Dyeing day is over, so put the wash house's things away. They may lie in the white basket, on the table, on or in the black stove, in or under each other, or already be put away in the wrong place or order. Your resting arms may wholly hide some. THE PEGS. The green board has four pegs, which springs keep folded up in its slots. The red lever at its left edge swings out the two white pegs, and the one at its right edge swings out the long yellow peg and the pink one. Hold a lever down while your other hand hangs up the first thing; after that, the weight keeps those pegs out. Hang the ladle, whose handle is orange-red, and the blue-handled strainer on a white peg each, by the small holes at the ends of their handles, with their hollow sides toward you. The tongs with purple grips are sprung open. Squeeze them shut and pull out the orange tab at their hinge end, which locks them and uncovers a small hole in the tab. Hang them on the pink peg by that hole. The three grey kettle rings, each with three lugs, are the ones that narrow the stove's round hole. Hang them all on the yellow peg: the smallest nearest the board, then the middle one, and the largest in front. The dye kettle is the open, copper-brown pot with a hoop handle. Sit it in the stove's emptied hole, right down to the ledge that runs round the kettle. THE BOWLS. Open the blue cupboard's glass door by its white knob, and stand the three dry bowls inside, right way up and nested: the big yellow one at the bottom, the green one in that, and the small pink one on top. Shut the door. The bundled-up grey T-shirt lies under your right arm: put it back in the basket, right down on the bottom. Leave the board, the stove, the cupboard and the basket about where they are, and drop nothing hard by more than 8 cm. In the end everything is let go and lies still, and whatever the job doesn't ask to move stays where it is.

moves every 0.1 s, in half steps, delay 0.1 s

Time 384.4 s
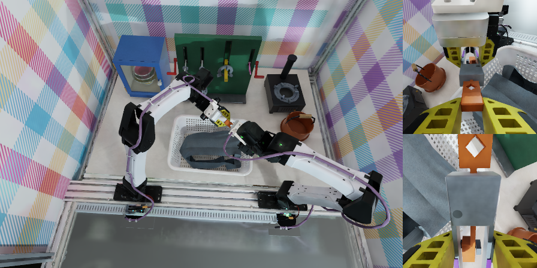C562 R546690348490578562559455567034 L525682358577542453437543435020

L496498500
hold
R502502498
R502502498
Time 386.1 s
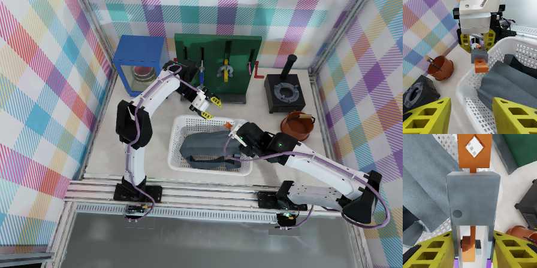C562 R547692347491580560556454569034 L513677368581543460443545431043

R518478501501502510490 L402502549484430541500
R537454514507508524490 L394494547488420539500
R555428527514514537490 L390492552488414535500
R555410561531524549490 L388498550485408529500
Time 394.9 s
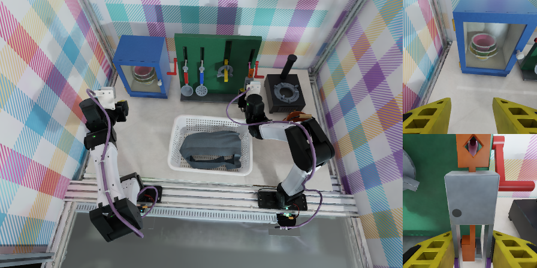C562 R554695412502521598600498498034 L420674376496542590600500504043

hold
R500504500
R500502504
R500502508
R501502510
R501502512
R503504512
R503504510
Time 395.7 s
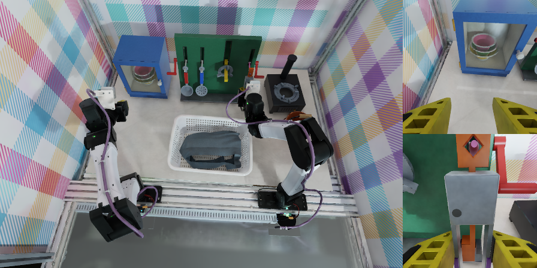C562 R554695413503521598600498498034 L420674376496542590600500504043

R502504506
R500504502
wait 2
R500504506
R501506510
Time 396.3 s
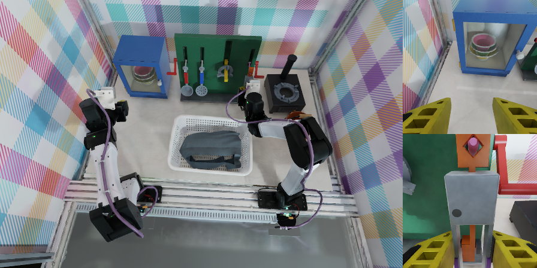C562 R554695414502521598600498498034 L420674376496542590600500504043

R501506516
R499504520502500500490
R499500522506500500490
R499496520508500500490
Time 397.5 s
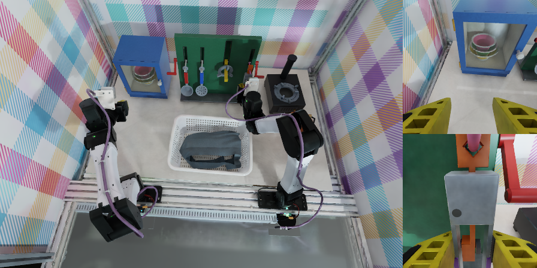C562 R554697421503515599600498497034 L420674376496542590600500504043

hold
R502502498
R502502496
R500502496
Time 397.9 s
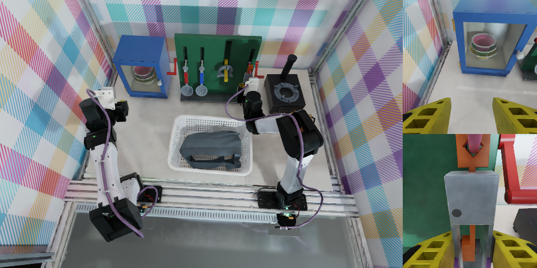C562 R554697421503514599600498497034 L420674376496542590600500504043

R500502496
R500504496
R500504496
R502504496
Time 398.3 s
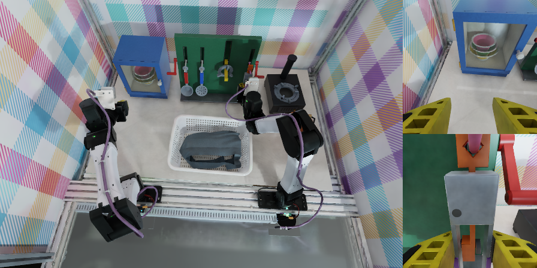C562 R554697421503514599600498497034 L420674376496542590600500504043

R502506496
R500504498
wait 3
R500504498498500500518
R500506498496500500518
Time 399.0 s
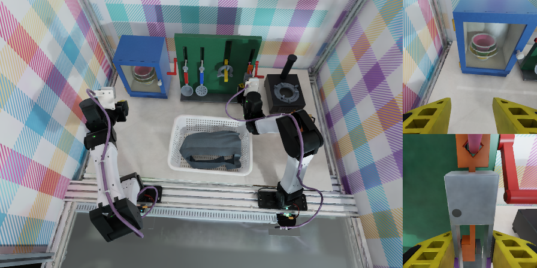C562 R555697421503514599600497497034 L420674376496542590600500504043

R500504500498500500516
R502504500
R502504498
R502504496
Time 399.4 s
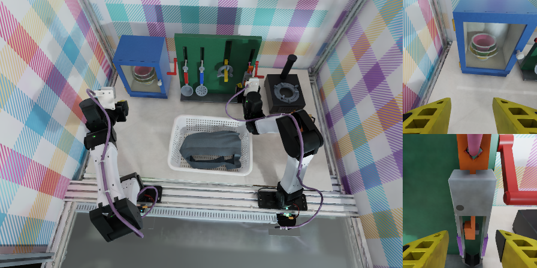C562 R555697421503513599600497497050 L420674376496542590600500504043

R501504480498502500500
R502502466
R505508444494502500500
R504498430494502500500
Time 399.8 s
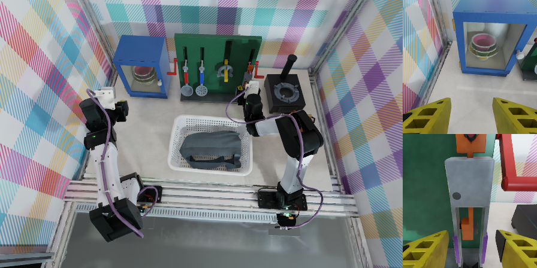C562 R555700418503516599600496498050 L420674376496542590600500504043

R510482425486506503500
R518476429478508503500
R541454434464516508500
R563446433452522510500
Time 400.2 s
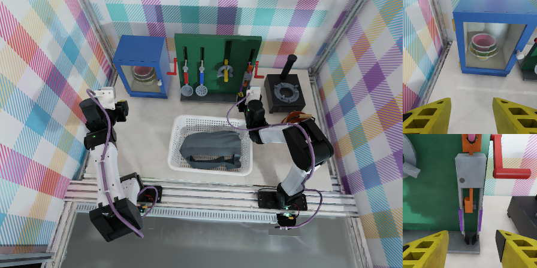C562 R556695406502521598600498498050 L420674376496542590600500504043

R589454431437532513500
R605462435427540516500
R624492428415548516500
R632524411403552517500
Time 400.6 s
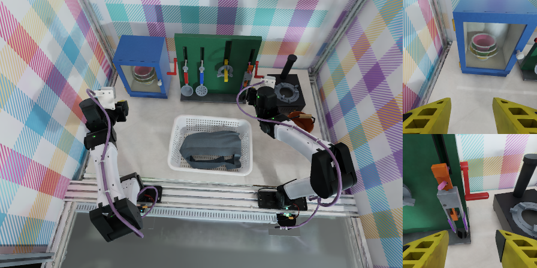C562 R565680402510537592599506487050 L420674376496542590600500504043

R625536406403554519500
R617534406407554521500
R595554443421548520500
R573580472431542520500
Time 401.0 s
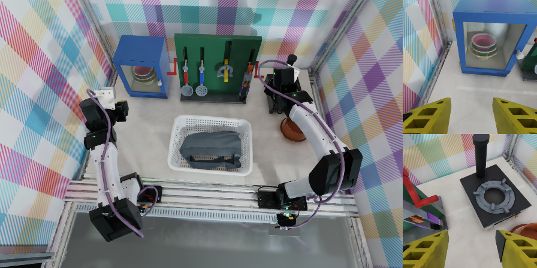C562 R584675398526565572591508460050 L420674376496542590600500504043

R550600503445532517500
R539596526459526514500
R532586532471520512500
R528578535476518509500
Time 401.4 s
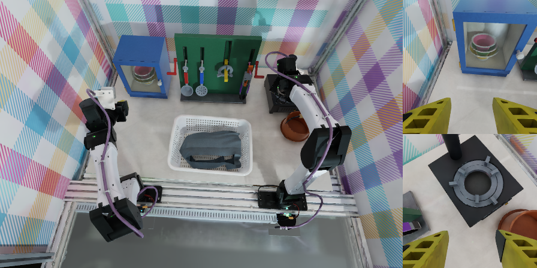C562 R592690404531581550583503445050 L420674376496542590600500504043

R523558519480514505500
R516540509484510505500
R512516495488508503500
R510502492492506502500
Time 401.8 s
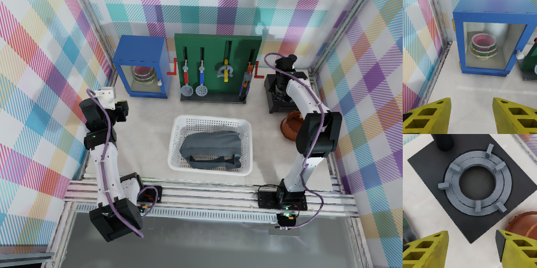C562 R595700410531585543581500441050 L420674376496542590600500504043

R507498488492506502500
R507502486492506502500
R509502486492506500500
R507502486492506500500
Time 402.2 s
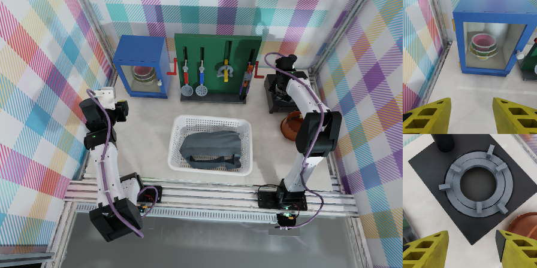C562 R595700410531585543580501441050 L420674376496542590600500504043

R507502486492504500500
R505506484490504501500
R505510482490502501500
R503510486492502500500
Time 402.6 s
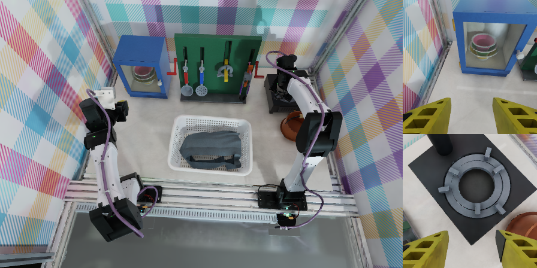C562 R596699410531586541579501439050 L420674376496542590600500504043

R501508490
R500504496
hold
hold
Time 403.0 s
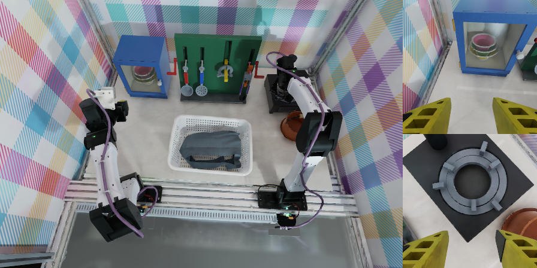C562 R596700409531587539579500438050 L420674376496542590600500504043

hold
hold
R502508508502496500475
R505514518504494500475
R515532525504494500487
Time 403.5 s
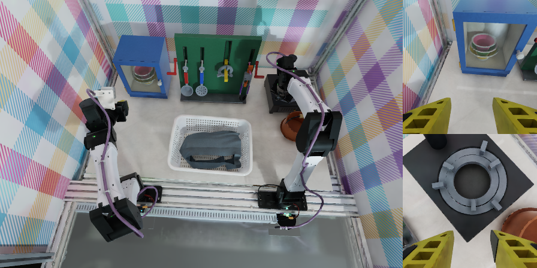C562 R596700409531587539579500438033 L420674376496542590600500504043

R522548533506492498500
R522554531504494498500
R517552527502494498500
R511542525504494500500
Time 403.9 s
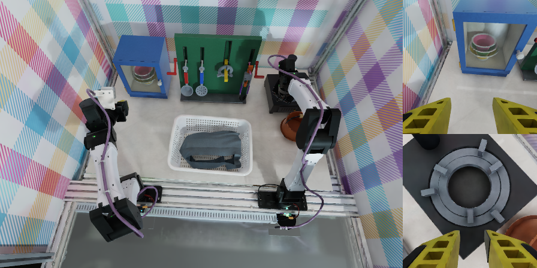C562 R600706411531587538579499438026 L420674376496542590600500504043

R509536522504494500500
R507530516502494500500
R505526512
R500518508
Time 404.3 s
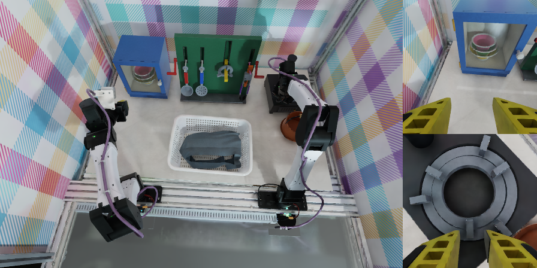C562 R602711413531587538579499438026 L420674376496542590600500504043

R498512506
R498510506
R498510504
R498510504
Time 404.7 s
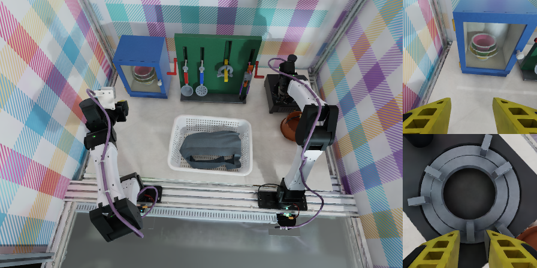C562 R602712414531587539579499439026 L420674376496542590600500504043

R500508504
R500504504
hold
hold
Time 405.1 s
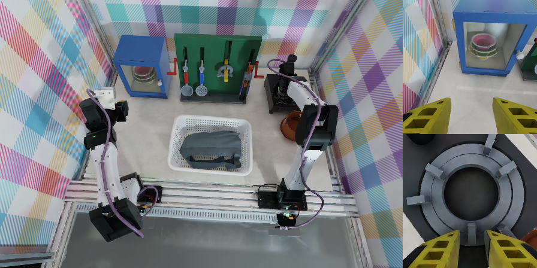C562 R602713414530587540580500440026 L420674376496542590600500504043

hold
hold
hold
hold
R500500498498502500474
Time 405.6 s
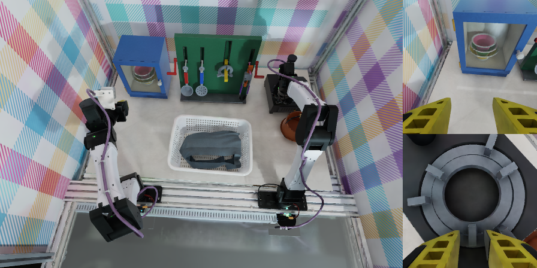C562 R602713415530586540580500440026 L420674376496542590600500504043

R500502496498502500474
R500500498498502500491
R500500498500502500493
R500500498498500500493
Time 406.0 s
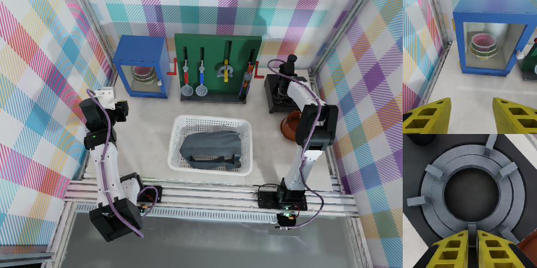C562 R602713414530586540580500440008 L420674376496542590600500504043

R500500498498500498493
R500498494
R500494492496500498493
R497474490496496498493
R495454490496492496493
R483428483504480494493
R471408475509468490493
R456398456517454485493
R441392439523442483493
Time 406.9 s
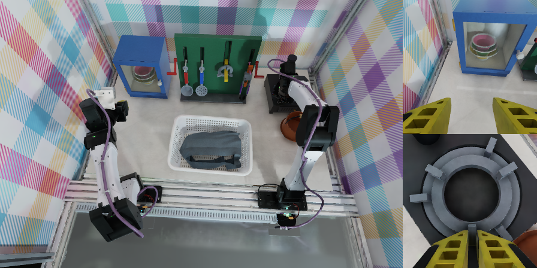C562 R602710413530586542584497446008 L420674376496542590600500504043

R432404427523436479493
R424426428521432477493
R434436453529434477493
R440436467537436476493
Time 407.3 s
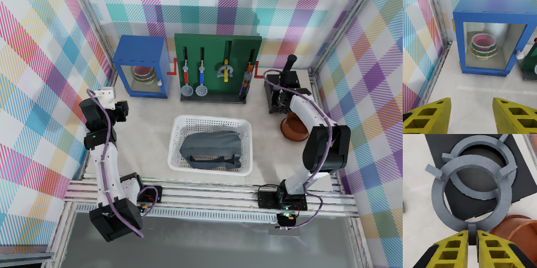C562 R593703399523583551596490472008 L420674376496542590600500504043

R443432477543436474493
R439428485547436474493
R440428493549436471493
R440430499551438471493
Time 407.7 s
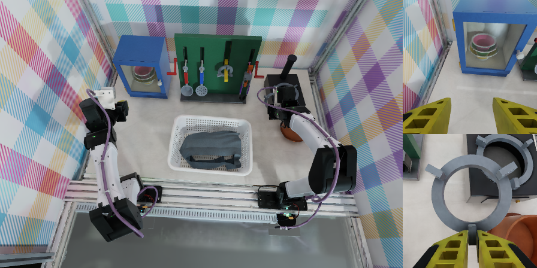C562 R585703388514576564598478504008 L420674376496542590600500505043

R440430503553438471493
R440426505555438471493
R436418511558438469493
R433412515562438467493
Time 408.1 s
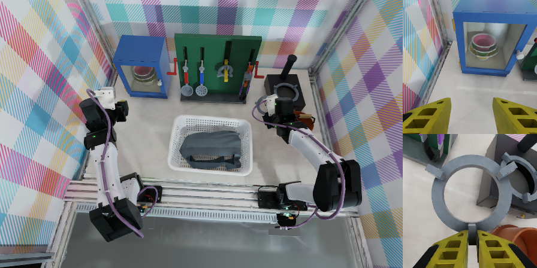C562 R580704384506568573590465525008 L420674376496542590600500505043

R429406520564438465493
R427402520568438464493
R425394522570440462493
R423388522574442462493
